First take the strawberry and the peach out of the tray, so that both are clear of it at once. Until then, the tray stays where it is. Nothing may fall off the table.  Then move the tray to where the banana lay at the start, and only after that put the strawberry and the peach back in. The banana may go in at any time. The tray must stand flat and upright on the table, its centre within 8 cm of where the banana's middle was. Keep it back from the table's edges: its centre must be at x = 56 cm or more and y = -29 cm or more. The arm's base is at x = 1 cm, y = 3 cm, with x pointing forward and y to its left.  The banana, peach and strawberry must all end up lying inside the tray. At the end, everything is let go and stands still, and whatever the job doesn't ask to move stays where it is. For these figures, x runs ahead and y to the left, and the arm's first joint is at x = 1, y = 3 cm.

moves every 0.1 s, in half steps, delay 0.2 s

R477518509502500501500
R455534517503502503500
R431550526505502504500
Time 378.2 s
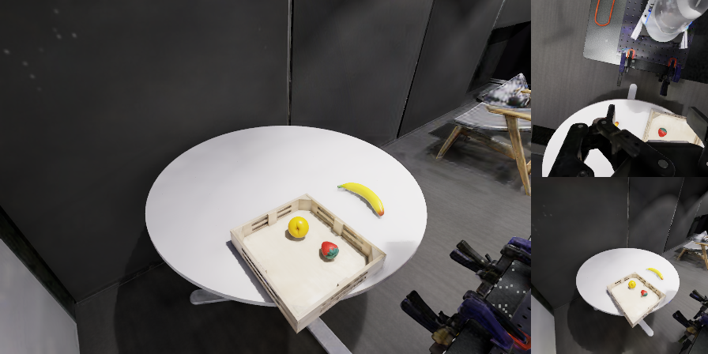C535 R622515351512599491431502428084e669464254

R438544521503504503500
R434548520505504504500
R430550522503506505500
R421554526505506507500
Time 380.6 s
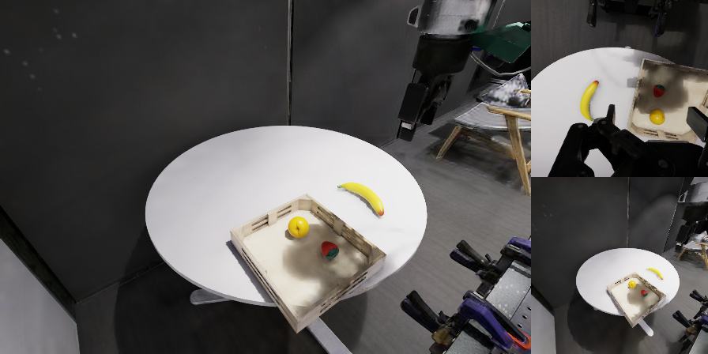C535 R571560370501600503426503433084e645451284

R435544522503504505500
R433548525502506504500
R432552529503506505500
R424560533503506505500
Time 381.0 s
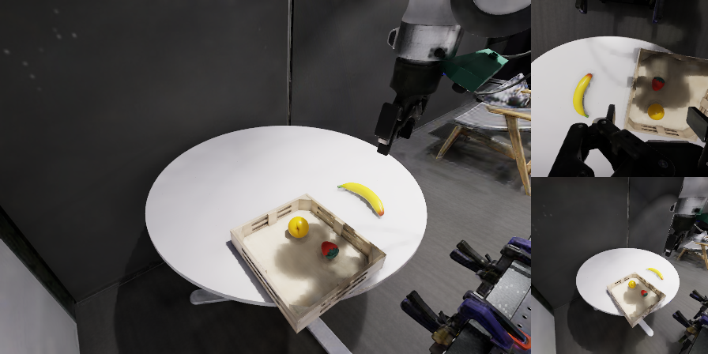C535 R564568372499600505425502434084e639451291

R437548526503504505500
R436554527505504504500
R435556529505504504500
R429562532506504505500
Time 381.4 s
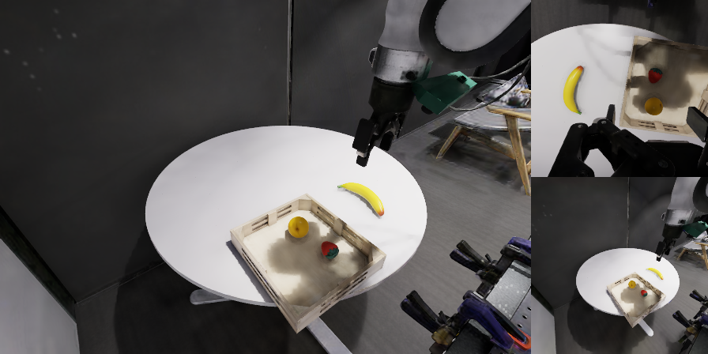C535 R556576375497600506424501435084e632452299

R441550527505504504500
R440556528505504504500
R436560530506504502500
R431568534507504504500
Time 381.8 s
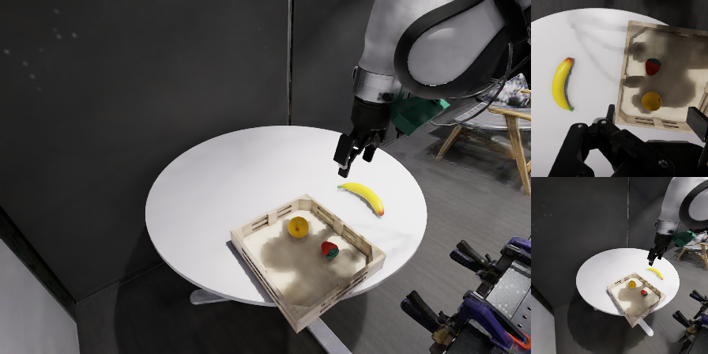C535 R548585377495600507423501436084e625454307

R441554527505504504500
R441560527505504504500
R440564528505504504500
R435572532506504505500
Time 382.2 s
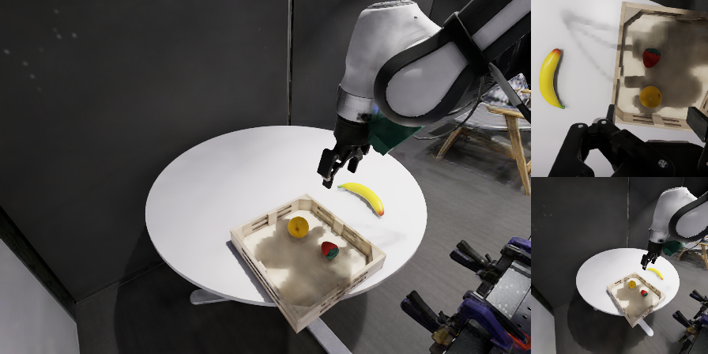C535 R541594380493599509422501437084e617458314

R446558528505504504500
R447564529506504505500
R448568532507504504500
R445572532507504504500
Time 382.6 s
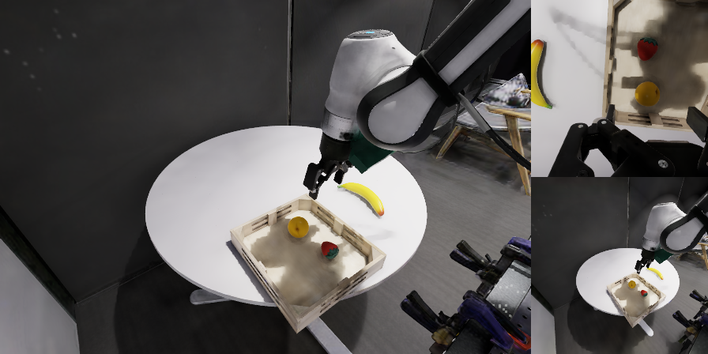C535 R534603382491599511422500438084e610464321

R451562527507504504500
R456558528506504505500
R463550526505504504500
R467542524506504502500
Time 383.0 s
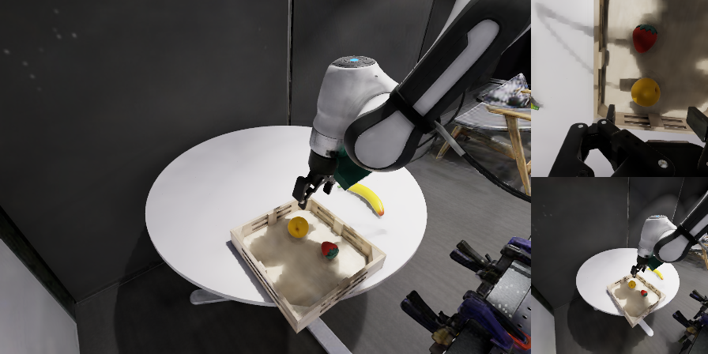C535 R529613384490599513421500439084e603470326

R470536524506502502500
R472530521506502502500
R476524519506502502500
R479520519506502502500
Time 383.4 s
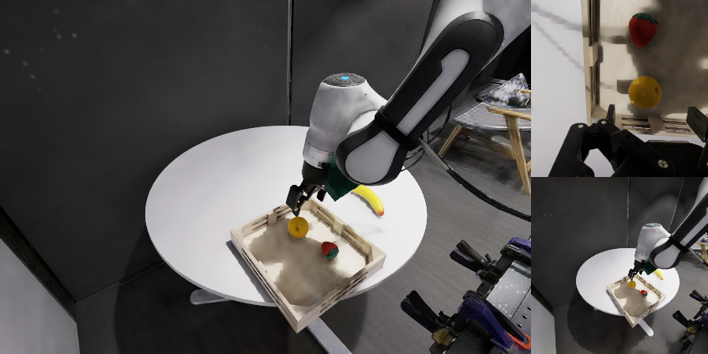C535 R526619385489598514420500440084e599474329

R480518517506502502500
R482518516
R482518516
R484512516
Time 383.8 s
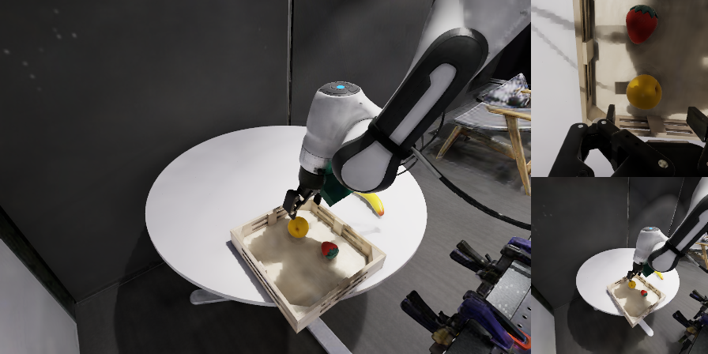C535 R524622386489598515420500440084e596477330

R486506514
R489502514
R490500512
R490498512
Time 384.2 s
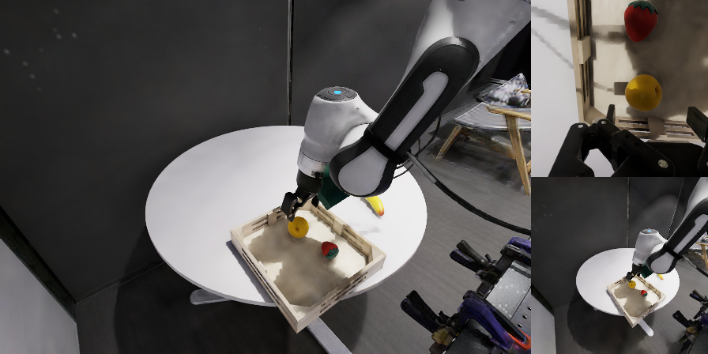C535 R523624387489598515420500440084e595478330

R493498512
R492500509
R495500506
R497502503
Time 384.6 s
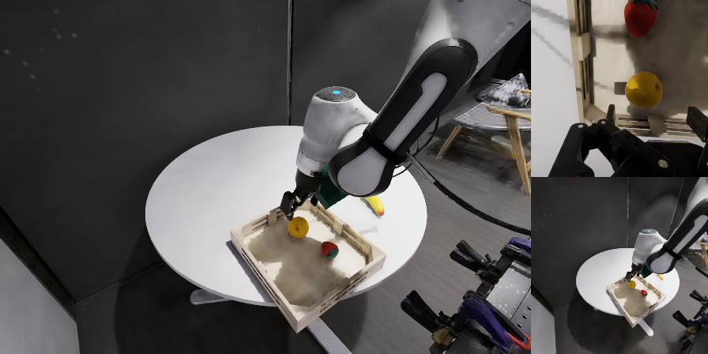C535 R522624388488598516420500440084e595479330

hold
hold
hold
hold
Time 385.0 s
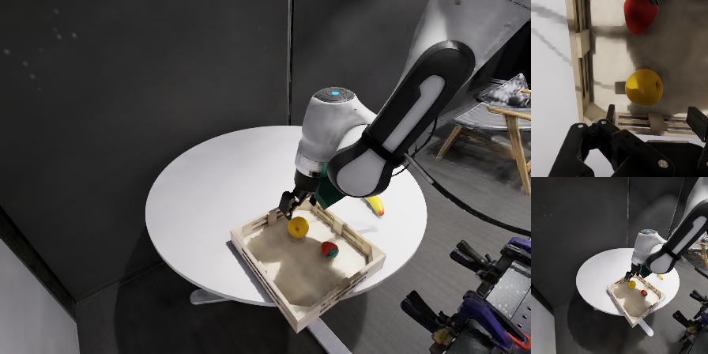C535 R522624388488598517420500440084e594480331

hold
R500526500
R500550503
R500566503
R497556503
R496550505
R495540503
R495534503
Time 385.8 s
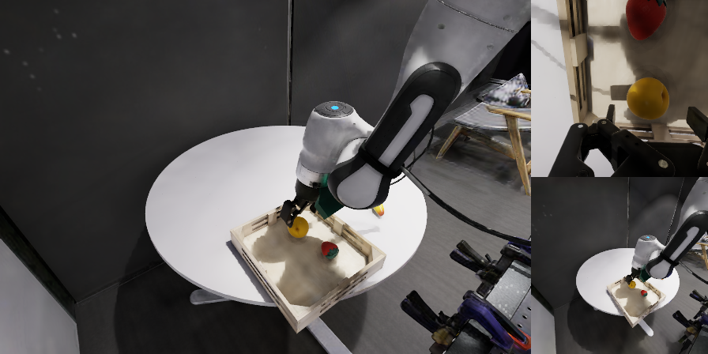C535 R523633388488598516420500440084e591484333

R495530503
R496526502
R497524503
R497522503
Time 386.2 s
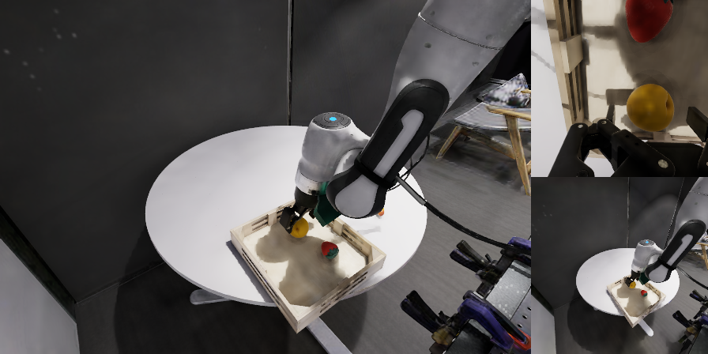C535 R522637388488598516420500440084e589488334

R497522503
R497520503
R499514502
R499508502
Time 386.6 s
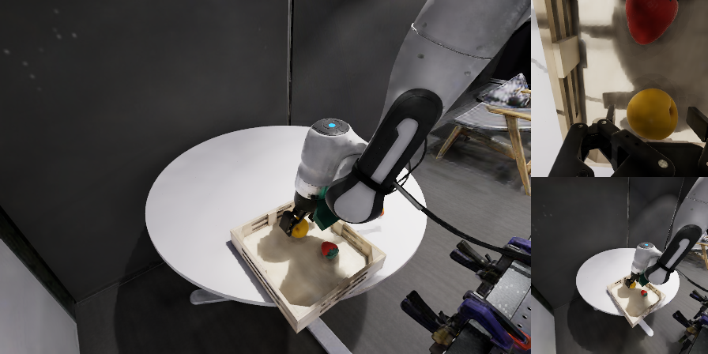C535 R522640388488598516420500440084e587490335

R499504502
hold
R499500502500502500460
R500500500500500500460
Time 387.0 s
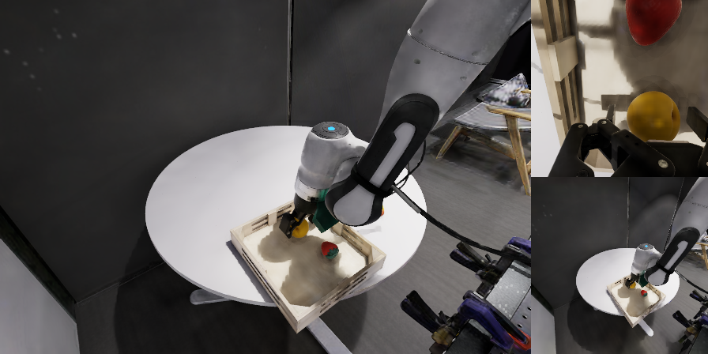C535 R522641388488598517420500440084e587491335

R500500500500500500460
R500500500500500500460
R500500500500500500460
R501502498500500500460
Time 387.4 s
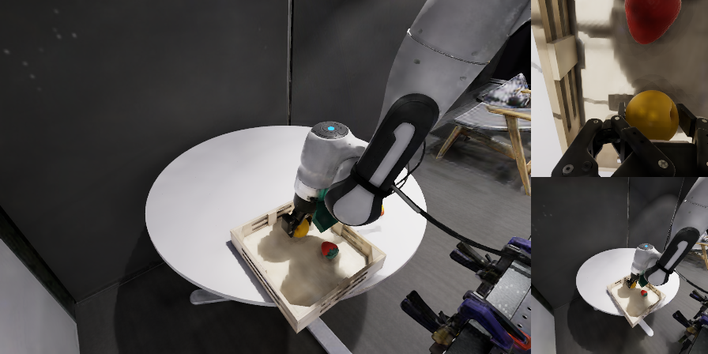C535 R522641389488598517420500441058e587491335

R503502497500500500460
R503502497500500500460
R503502497
R503502497
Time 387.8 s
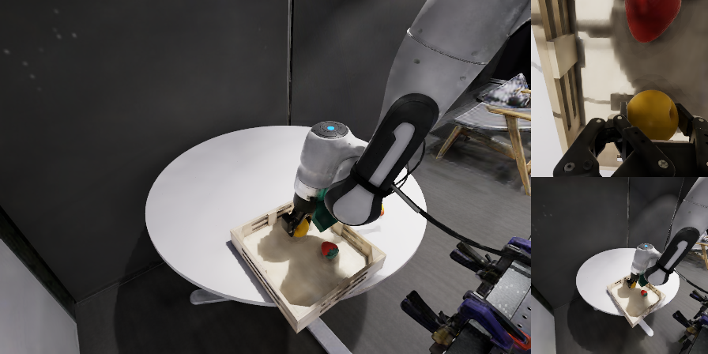C535 R522641389488598517420500440057e587491335

R503502497
R503502497
hold
R503502497
R503502497
R503502497
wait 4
R500462513
R497422529
R492396563
R490376593
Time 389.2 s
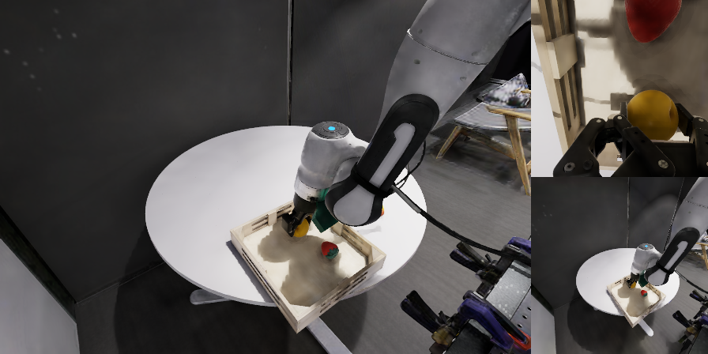C535 R522640389487598517420500441057e588490335

R488388609
R488410609
R484436601496496499490
R481458596493496499490
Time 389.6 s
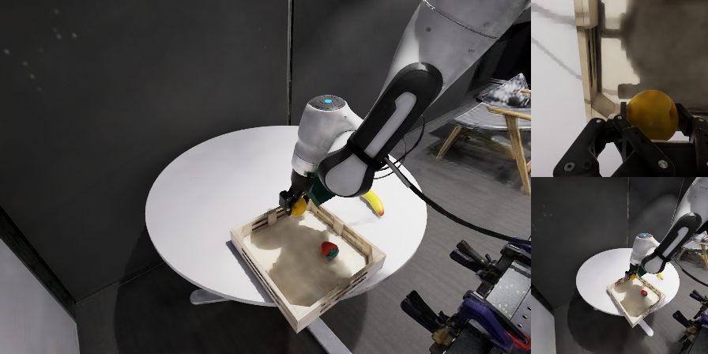C535 R521627403488597519419501442057e593487337

R475472596493496499490
R471484601494496501490
R469496604494496501490
R467506605494496501490
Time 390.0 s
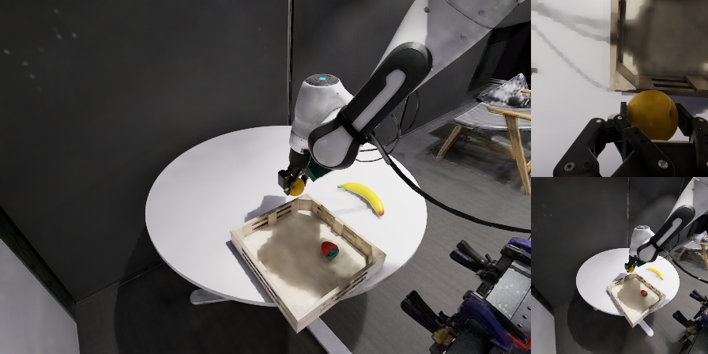C535 R520623417489598519419502442057e595490342

R467512605495496503490
R466524604495496503490
R468534601495496503490
R468540595495498503490
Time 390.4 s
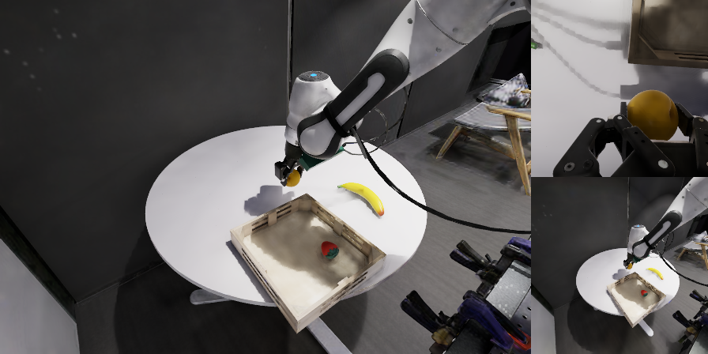C535 R519626430489598519419503442057e594499348

R470526571495498503490
R473530555495496503490
R476528542495496503490
R479526535493496505490
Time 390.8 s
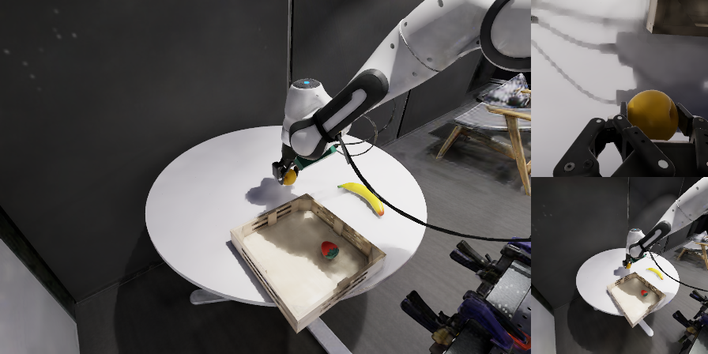C535 R517633440490598519419503442057e593511352

R482522532493498505490
R484514528493498505490
R485508527495498503490
R487502525495496503490
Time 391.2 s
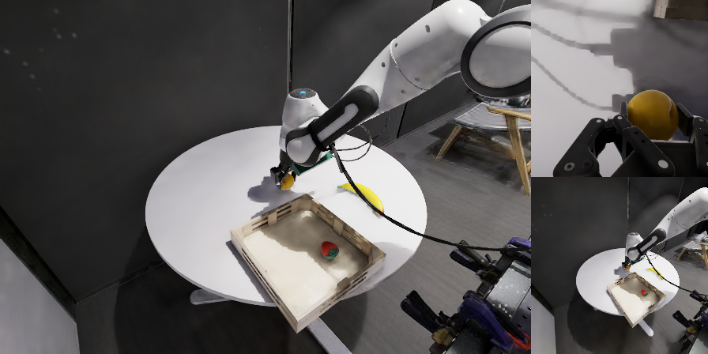C535 R516640442490598519419503442057e592519354

R488498524495496503490
R489492519495496503490
R490494515493498505490
R493500512493498505490
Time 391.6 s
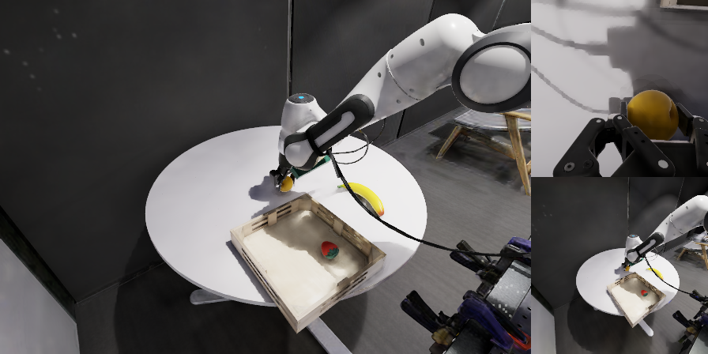C535 R515642444490598519419503442057e592523354

R495502509493498505490
R496502507495496503490
R496502507493496502490
R498502506493496502490
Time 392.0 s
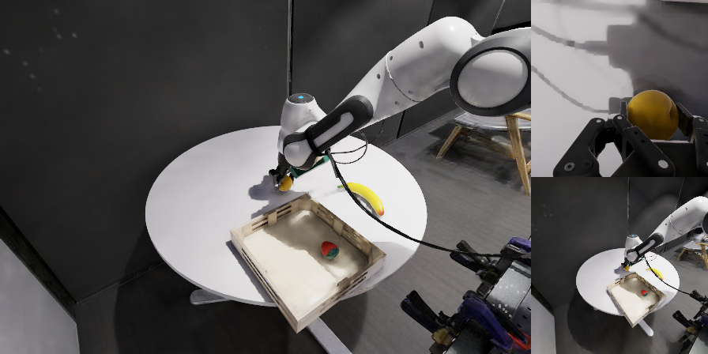C535 R515642445490597520419503442057e592524354

R498502506493498502490
R498502506493498502525
R499502504493498502525
R499502504492498504525
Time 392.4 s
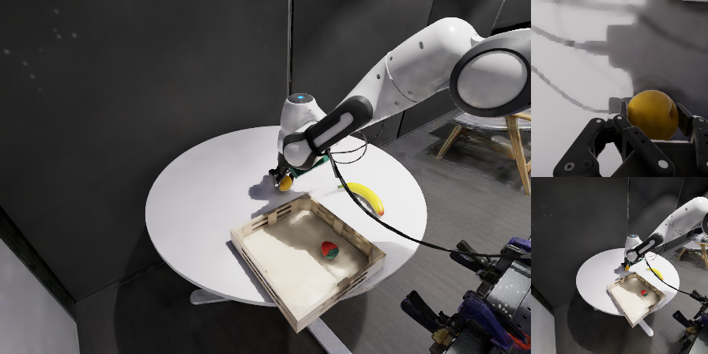C535 R514642445490597520419503442057e592525354

R498498506495498503519
R494488511495498503509
R494482511
R495484506
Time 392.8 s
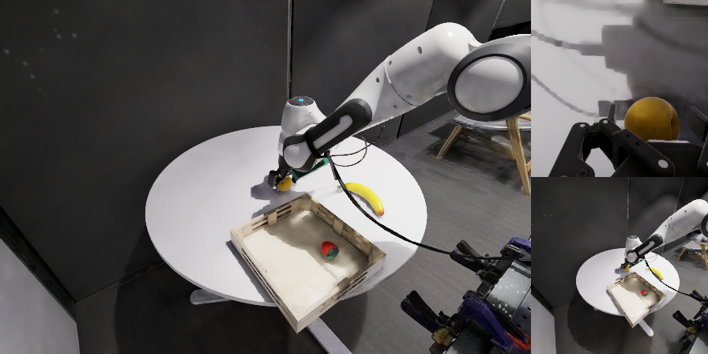C535 R515645445489598518419501441082e592526355

R496492502
hold
R501504496
R503504497
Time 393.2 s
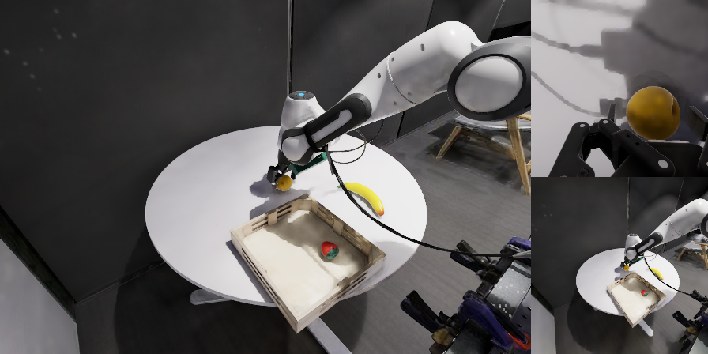C535 R514642446488598516419500441081e592527355

R503502497
hold
hold
hold
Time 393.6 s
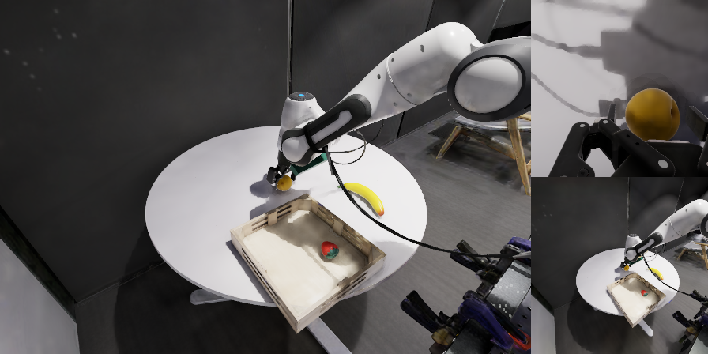C535 R514643445488598516419500441081e592524355

hold
R507458482
R512418466
R526398431498502499500
R540388395495506496500
R551408376492510494500
R559430369492510494500
R563448373492512494500
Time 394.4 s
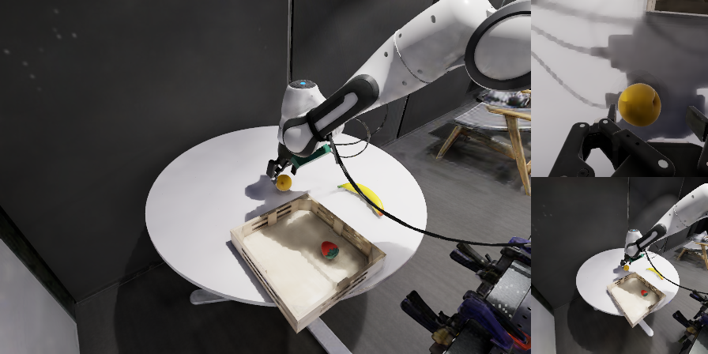C535 R515631438489598515420500441081e593512352

R564462379494512495500
R563468386495512496500
R561470389495512496500
R559470391495512496500
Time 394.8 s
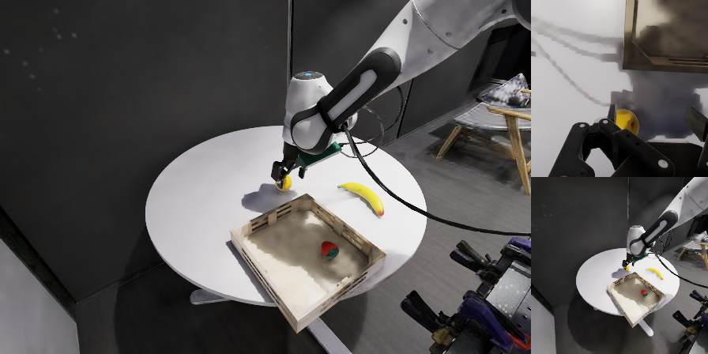C535 R520626421492599510418499443081e595496347

R555472393497512497500
R554472394498512496500
R544474422500510497500
R543476424500510497500
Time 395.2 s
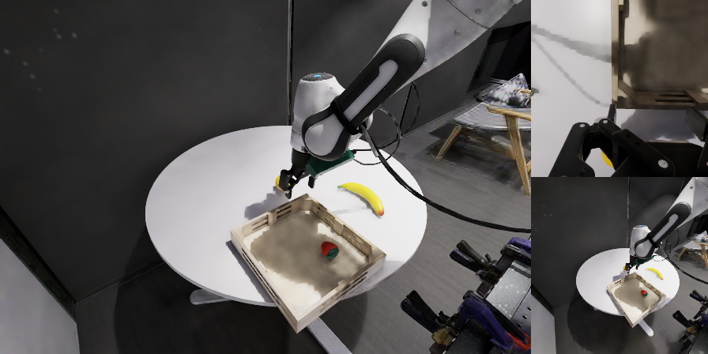C535 R526625406495600506416499446081e597487341

R542478421498512499500
R546482410498512499500
R536482431500510500500
R537482427501510498500
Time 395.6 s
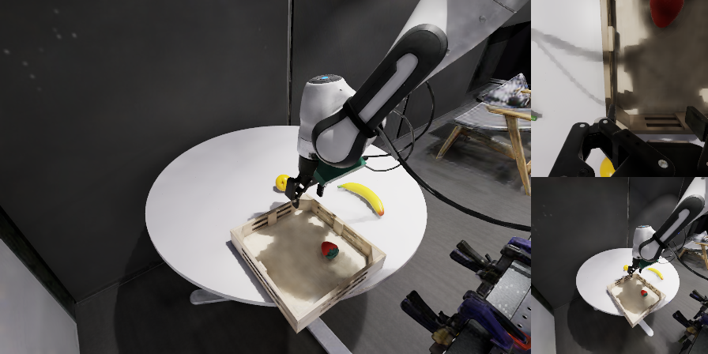C535 R530624395497600504415499448081e598481337

R538482423500512500500
R540482417498512499500
R533482432500510500500
R530482439500510500500
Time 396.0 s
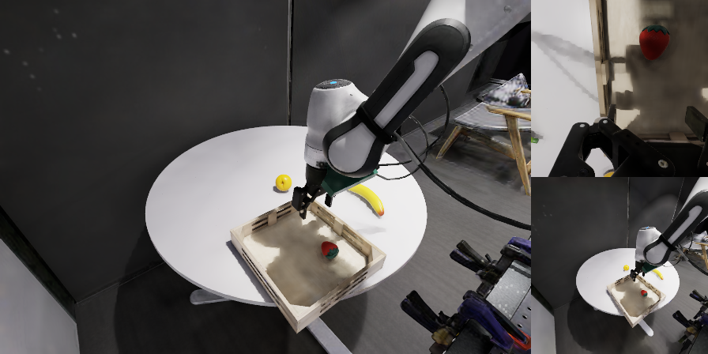C535 R534625384499600501413500450081e599477333

R526482449502508501500
R524484452502508501500
R522484458502508501500
R518484463502508501500
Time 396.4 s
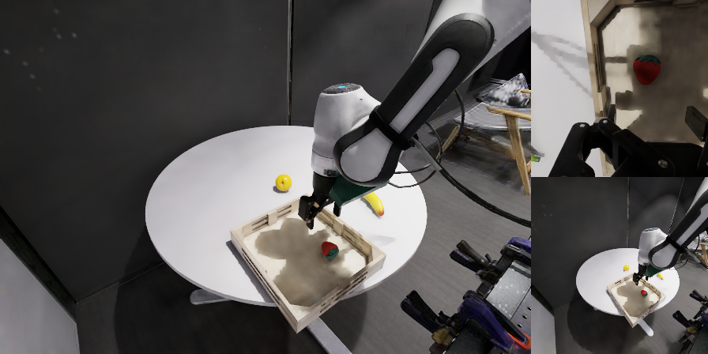C535 R537625377500600500412500452081e600474330

R516482469503508503500
R513484472503508503500
R512484473503508503500
R510484475503506503500
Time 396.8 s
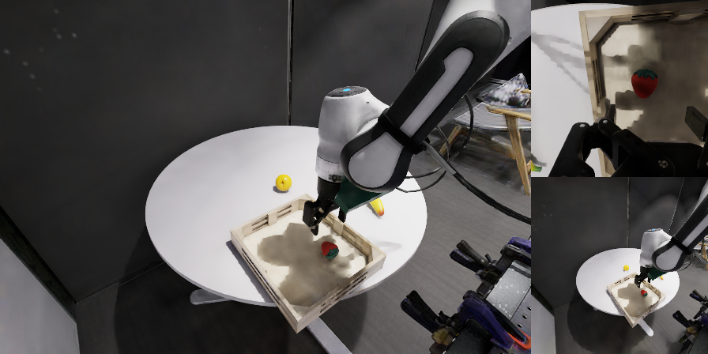C535 R539625372501600499412500453081e601472328

R509484476503506503500
R507484482503506503500
R507484488503506503500
R505484491503506503500
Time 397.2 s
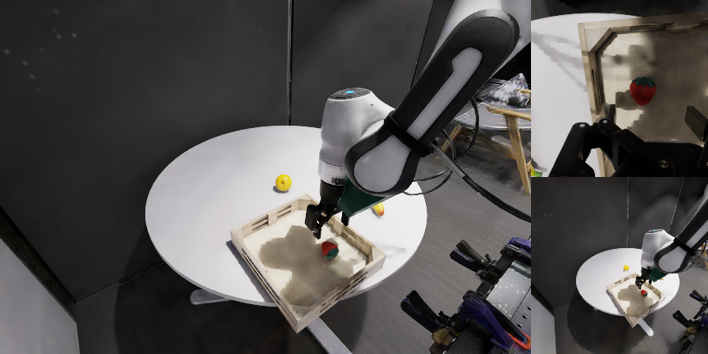C535 R540625369502600498412501453081e601472327

R505484494503506503500
R504484495503506503500
R504484495503506503500
R504486495503504503500
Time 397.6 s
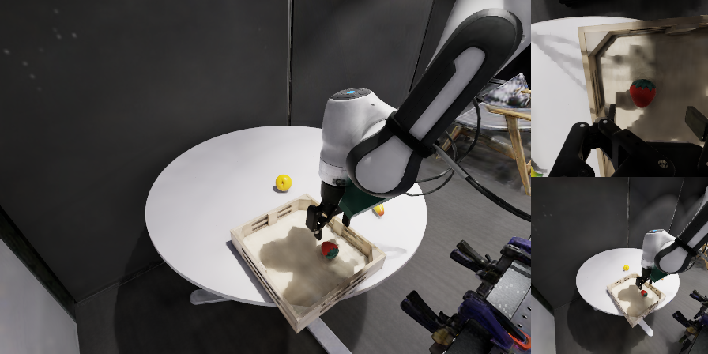C535 R540625369502600498411501454081e601471326

R503490497
R503494497
hold
hold
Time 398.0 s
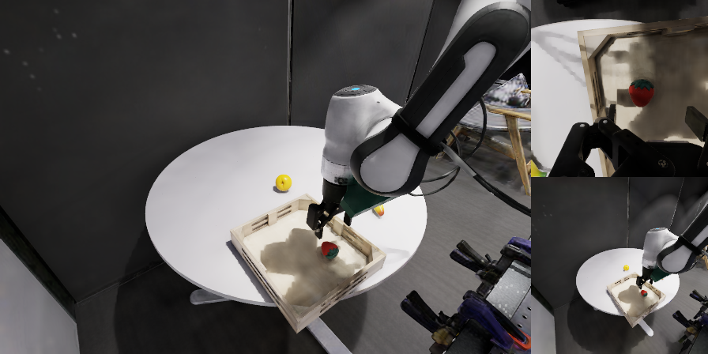C535 R541623368500600500411500455081e602470325

R499504504
R499504504
R497504503
R496504502
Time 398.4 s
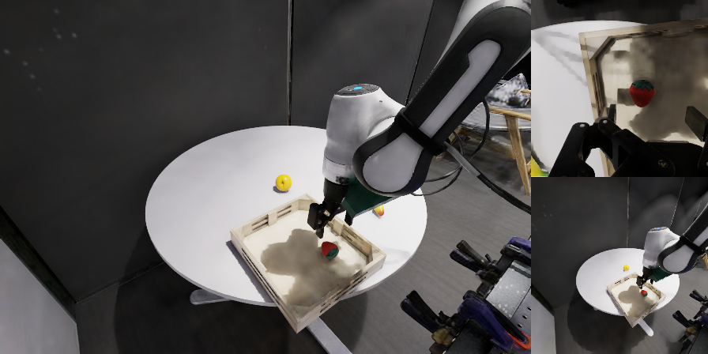C535 R541622368500600500410500456081e602469325

R496504502
R496504502
R496504502
R496504502
R496504502
R497504503
R497504503
R497504503
R497502503
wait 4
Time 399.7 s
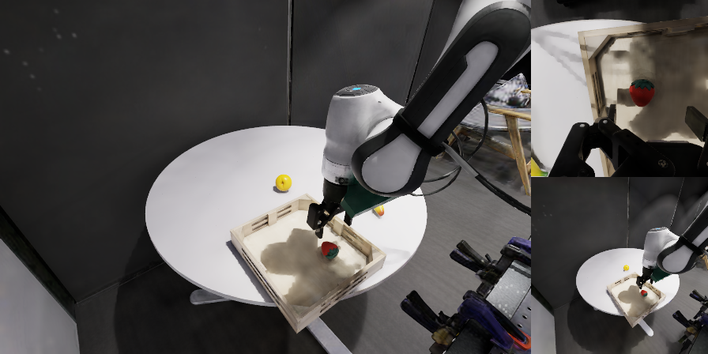C535 R541623368500600500410500456081e602470325

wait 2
R501530498
R503556500
R503574500
R502564501
R497558503
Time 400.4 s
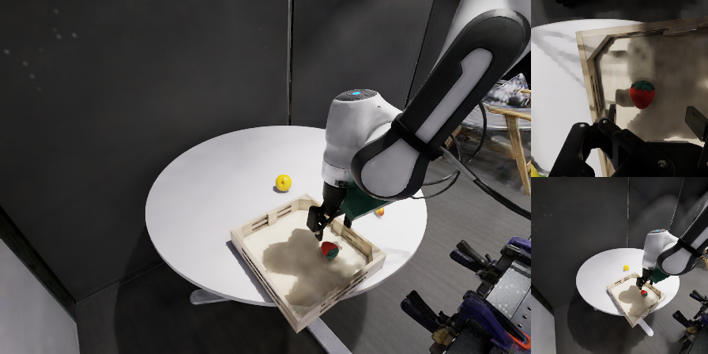C535 R541627368500600499410500456081e600472327

R495548503
R493540505
R496536505
R496530505
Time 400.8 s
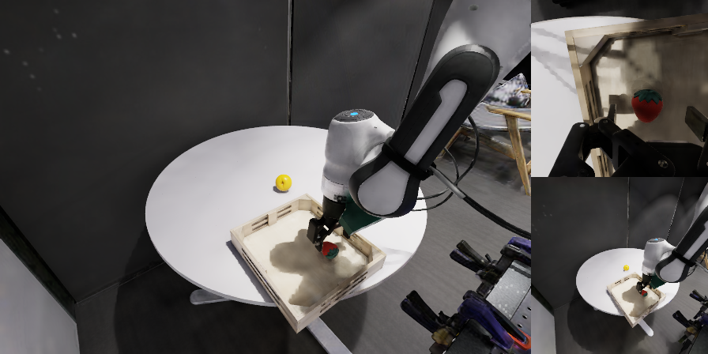C535 R541636368500600499410500456081e596477330

R496526505
R497524503
R497522503
R497522503
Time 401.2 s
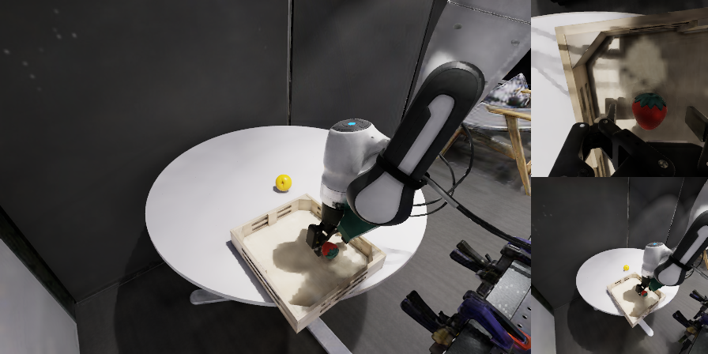C535 R541640368500600499410500456081e594481332

R497518503
R497510503
R499506502
R499502502503498500460
